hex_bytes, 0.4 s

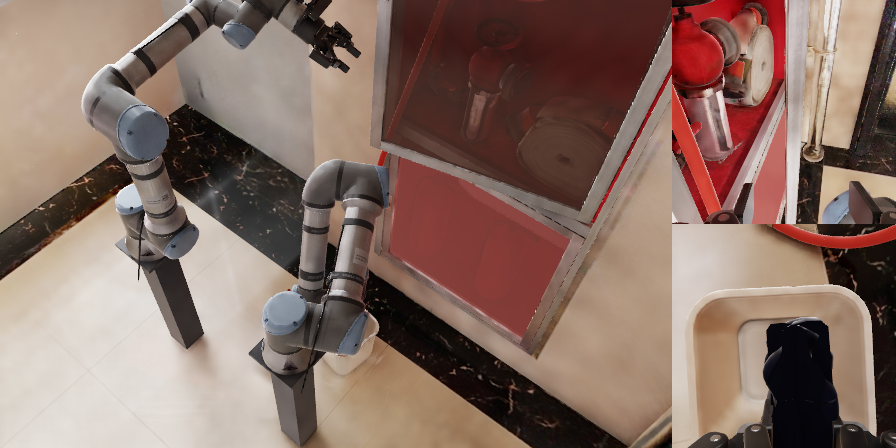R 40 1957 1119, -8 99 12, 79 -1 61, 36. L 42 1070 1353, 79 47 -40, -45 0 -89, 66. Camera 2253, 0 79 61, 100 0 0

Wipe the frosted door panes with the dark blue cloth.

7FB8127F67F9802808FFF8008008008008008003EF
